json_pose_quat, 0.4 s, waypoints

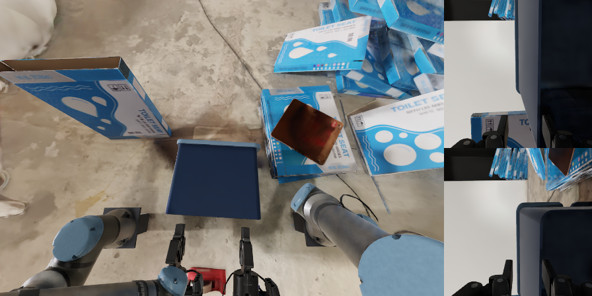R 6 -82 371, 99 -6 -10, -10 1 -99, 35. L 19 138 371, 99 -6 -9, -9 1 -100, 40. Camera 95 -2 968, 33 -1 -94, -1 -100 0
{"right": {"position": [0.006, -0.082, 0.371], "rotation": [0.459, -0.509, 0.540, -0.488], "gripper": 0.035}, "left": {"position": [0.019, 0.138, 0.371], "rotation": [0.462, -0.507, 0.539, -0.489], "gripper": 0.040}}

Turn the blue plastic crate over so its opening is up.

{"right": {"position": [0.021, -0.083, 0.356], "rotation": [0.463, -0.505, 0.536, -0.493], "gripper": 0.036}, "left": {"position": [0.034, 0.137, 0.355], "rotation": [0.464, -0.504, 0.536, -0.493], "gripper": 0.035}}
